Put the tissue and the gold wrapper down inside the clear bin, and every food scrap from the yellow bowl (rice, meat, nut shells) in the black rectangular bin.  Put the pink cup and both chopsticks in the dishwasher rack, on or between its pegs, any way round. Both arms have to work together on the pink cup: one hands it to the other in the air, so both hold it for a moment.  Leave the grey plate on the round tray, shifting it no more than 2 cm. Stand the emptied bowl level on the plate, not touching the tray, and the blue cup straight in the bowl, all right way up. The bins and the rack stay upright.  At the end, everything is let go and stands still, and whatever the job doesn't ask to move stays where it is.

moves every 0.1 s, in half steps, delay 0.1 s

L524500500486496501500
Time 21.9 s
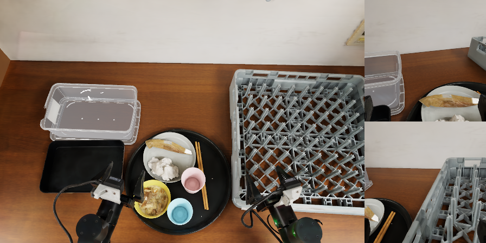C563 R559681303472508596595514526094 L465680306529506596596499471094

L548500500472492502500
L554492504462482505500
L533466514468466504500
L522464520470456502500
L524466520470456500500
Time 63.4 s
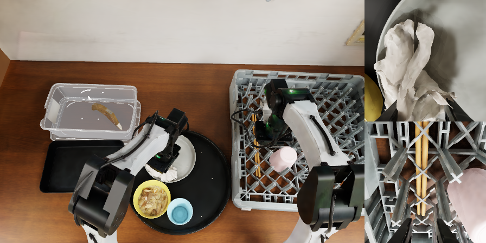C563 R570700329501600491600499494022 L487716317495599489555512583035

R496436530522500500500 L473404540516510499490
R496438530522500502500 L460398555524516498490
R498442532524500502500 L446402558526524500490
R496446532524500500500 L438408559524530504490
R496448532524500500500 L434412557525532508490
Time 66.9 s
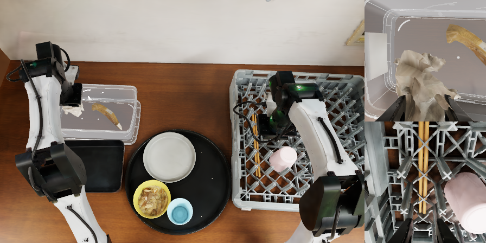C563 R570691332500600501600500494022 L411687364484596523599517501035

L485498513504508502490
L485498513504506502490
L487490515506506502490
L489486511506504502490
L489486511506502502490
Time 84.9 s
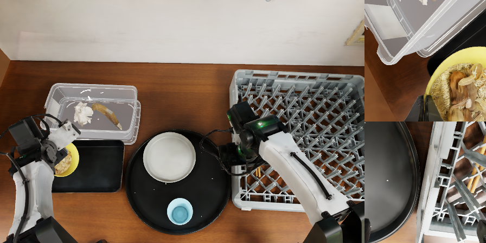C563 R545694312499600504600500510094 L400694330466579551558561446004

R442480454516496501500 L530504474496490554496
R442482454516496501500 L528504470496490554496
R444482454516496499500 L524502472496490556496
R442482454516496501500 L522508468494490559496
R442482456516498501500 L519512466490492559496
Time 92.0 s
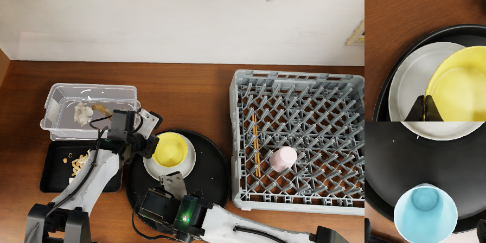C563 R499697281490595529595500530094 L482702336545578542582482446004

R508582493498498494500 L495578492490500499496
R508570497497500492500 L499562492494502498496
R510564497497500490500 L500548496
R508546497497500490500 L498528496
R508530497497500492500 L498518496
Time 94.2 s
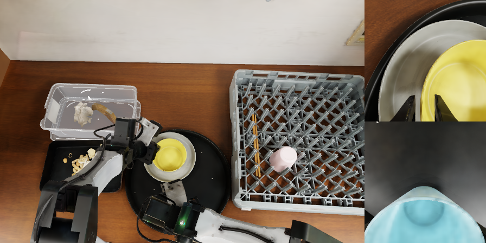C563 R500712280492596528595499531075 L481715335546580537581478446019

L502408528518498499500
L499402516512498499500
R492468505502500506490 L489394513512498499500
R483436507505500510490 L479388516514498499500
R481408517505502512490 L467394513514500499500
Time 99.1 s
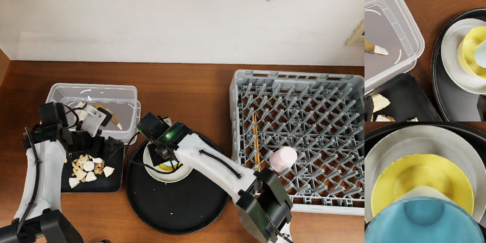C563 R492705326493596526595498531074 L448688332547579539581478446093

R511548491
R513542489
R504520498500500500490
R498506502502500502490
R500506502
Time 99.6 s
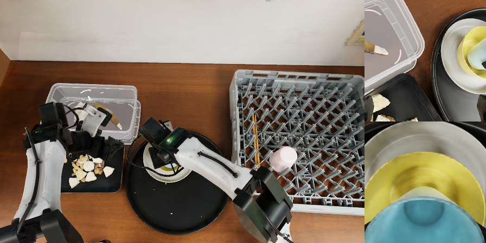C563 R492710326492596527595499531074 L448688332547579539581478446093

R504508498
R504508498500500498521
R504508498500500498521
R504508498500500498514
R504508498
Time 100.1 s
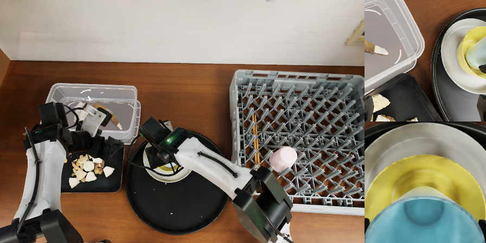C563 R491710326491596528595499531094 L448688332547579539581478446093

R504506498
R504506498
R504482498500500500500
R502456500502500502500
R502430500
R494402506506500506500
R494384506509500509500
R500380498511500511500
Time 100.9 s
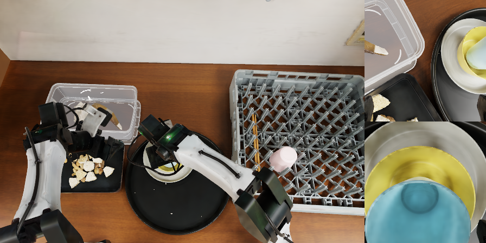C563 R493705325495597525595497531094 L448688332547579539581478446093

R515398483509500509500
R522418476509500509500
R526438472507500508500
R528460468502500502500
R524468470
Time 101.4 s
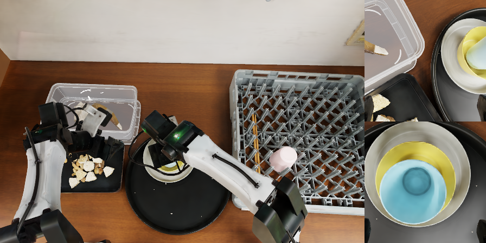C563 R497694321493596526595498531094 L448688332547579539581478446093

R520468474
R520464476504500504500
R519462481506500506500
R513466485504500506500
R509466487504500506500
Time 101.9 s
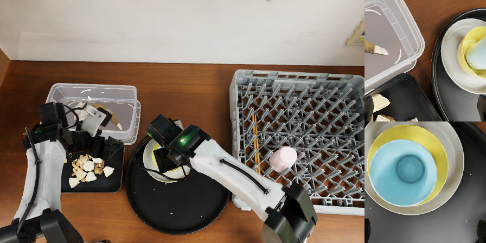C563 R501693318494597525595498531094 L448688332547579539581478446093

R509468485504500506500
R509470485504500506500
R507468487506500506500
R503470490506500506500
R502470494506500506500
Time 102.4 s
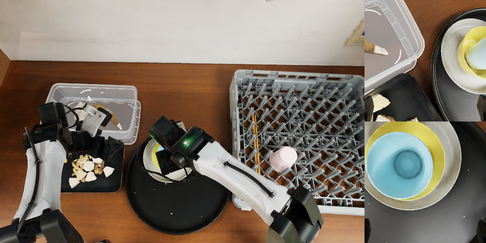C563 R502693316494597525595497532094 L448688332547579539581478446093

R502470496506500506500
R502470496504500506500
R502470496506500506500
R500476496504500506500
R500486496
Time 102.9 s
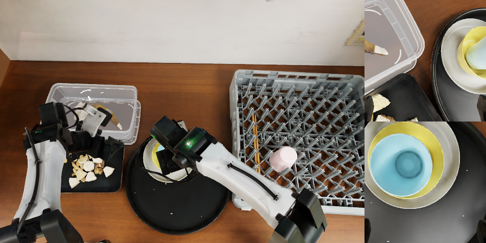C563 R502690316492596527595499531094 L448688332547579539581478446093

hold
R500504498
R500504498
R500504498
hold
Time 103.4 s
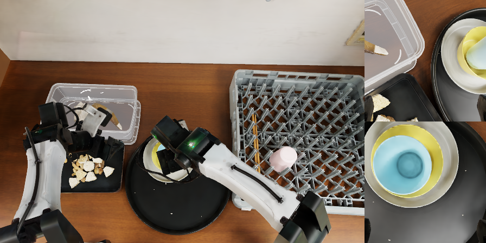C563 R503689316492596528595499531094 L448688332547579539581478446093

hold
hold
hold
hold
hold
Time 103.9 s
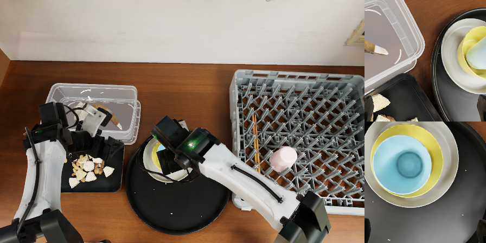C563 R503689316492596527595499531094 L448688332547579539581478446093

hold
hold
hold
hold
hold
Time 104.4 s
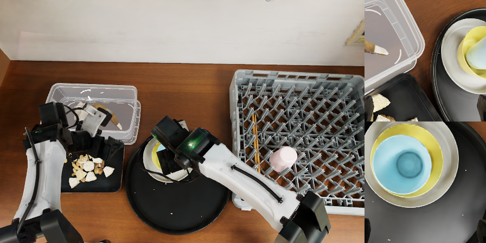C563 R503689316492596527595499531094 L448688332547579539581478446093

done
